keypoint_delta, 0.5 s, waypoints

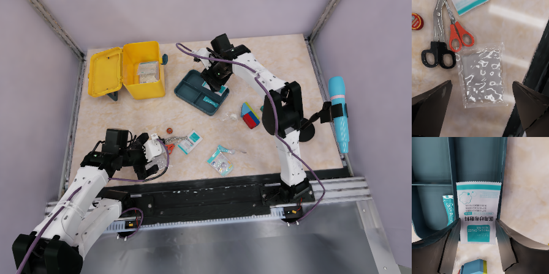R 30 775 519, -41 88 26, 55 1 83, 55. L -219 784 186, 59 77 24, 37 1 -93, 92. Camera 840, -1 94 34, 100 2 0

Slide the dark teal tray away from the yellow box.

R498507499522500534477499466 L499501496506497496499502503
